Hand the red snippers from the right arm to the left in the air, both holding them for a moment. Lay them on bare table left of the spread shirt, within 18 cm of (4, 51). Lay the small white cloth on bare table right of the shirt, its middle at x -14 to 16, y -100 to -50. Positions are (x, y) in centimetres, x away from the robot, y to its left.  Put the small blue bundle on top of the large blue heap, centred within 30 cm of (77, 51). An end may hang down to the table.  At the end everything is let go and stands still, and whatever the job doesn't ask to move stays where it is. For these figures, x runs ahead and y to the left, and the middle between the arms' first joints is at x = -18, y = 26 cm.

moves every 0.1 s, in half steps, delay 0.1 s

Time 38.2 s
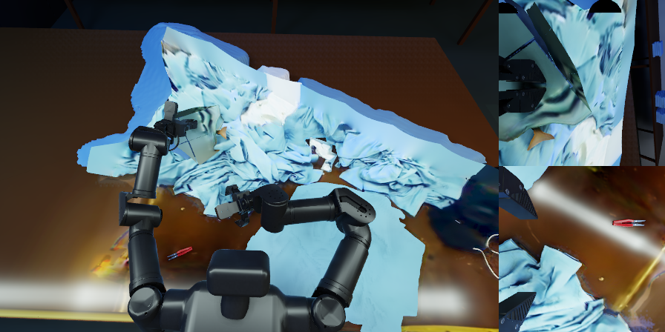C555 R481761379465590526465461585108e583705344 L435738478529559576594499465010e411717350

hold
hold
hold
hold
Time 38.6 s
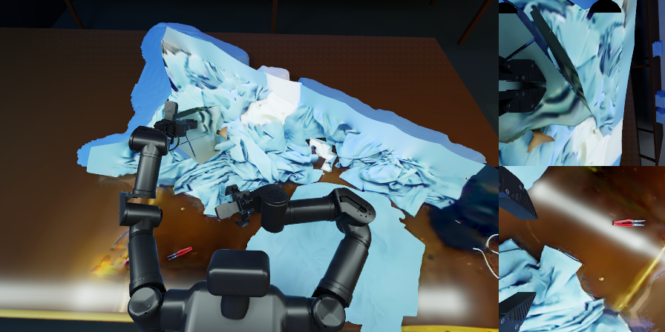C555 R481761379465590526465461585108e583705344 L435738478529559576594499465010e411717350

hold
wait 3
L498498500500500500540
L498498498500500500540
L498500498500500500540
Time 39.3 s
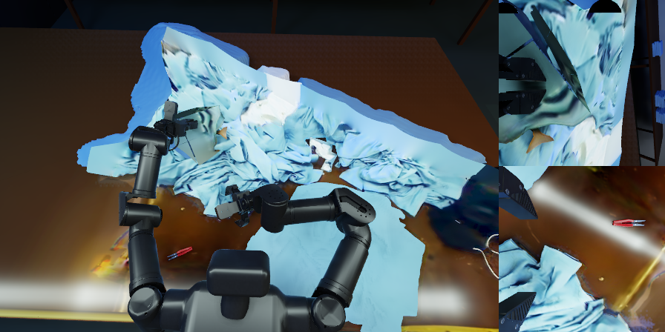C555 R481761379465590526465461585108e583705344 L435738479529558576594499465033e411717350

L498504498500500500537
L498506498500500500525
L498502500500500500515
L500500500500500500506
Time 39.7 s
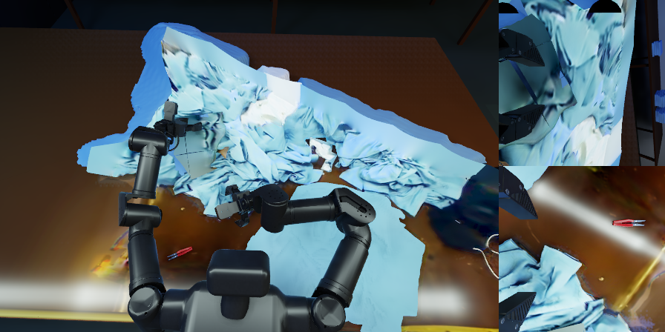C555 R481761379465590526465461585108e583705344 L435738478529558576594499465068e411717350

hold
hold
L489462483500504500500e481482495
L466386440500514498500e440448481
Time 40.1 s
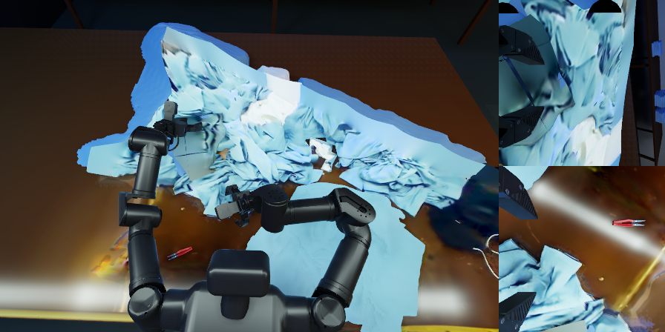C555 R481761379465590526465461585108e583705344 L435738478530559575593498464069e409716349

L444334397500522498500e407422462
L450362402498518500500e421432460
L476440453498506502500e464468479
L502490488
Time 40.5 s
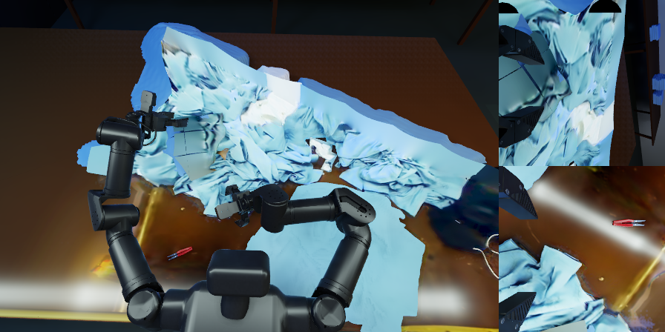C555 R481761379465590526465461585108e583705344 L427713461540559570588496453069e396705344

L502504498
hold
hold
hold
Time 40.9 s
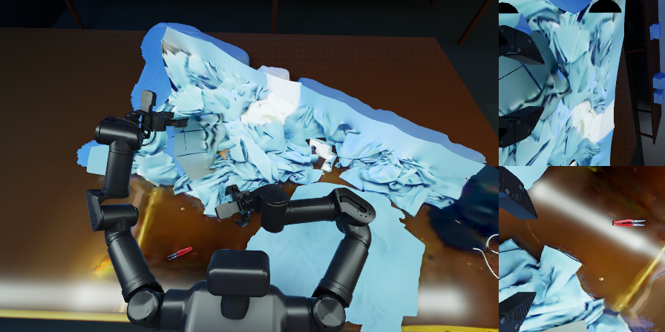C555 R481761379465590526465461585108e583705344 L427713461539559570588496453069e396705343

R500500502e502502500
R499502508499502504500e504502499
R496506515497506507500e506502497
R498510525497510509500e508500497
R495512531496512513500e509502495
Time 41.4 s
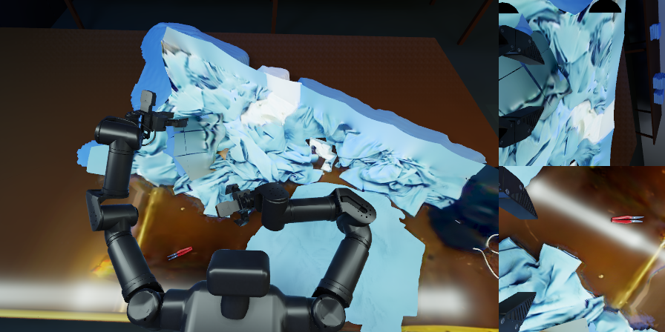C555 R480762381462589526469461587108e584705343 L427713460539560570588496454069e396705343

R496512541495516517500e515502494
R498510551493520521500e515502492
R499508559494524523500e517502491
R505502572494532525500e517502491
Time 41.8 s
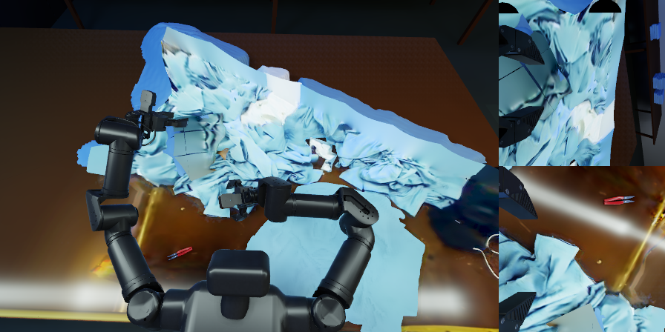C555 R478764390452583528486462591108e586706342 L427713460539560570588496454069e396705343

R513496583494538529500e517502491
R523490598495544533500e521502489
R541488609495550533500e522504486
R562484622497558533500e520504487
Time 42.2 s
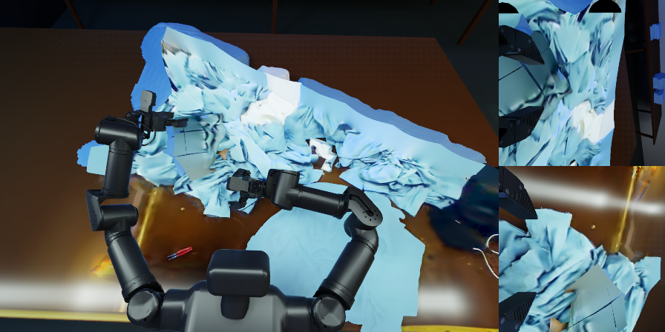C555 R481762408444572541523466591108e590706340 L427713460539560570588496454069e396705343

R585484630497566533500e520504487
R610486633495570531500e520502487
R638490632494576527500e518502487
R663494624496580525500e518502487
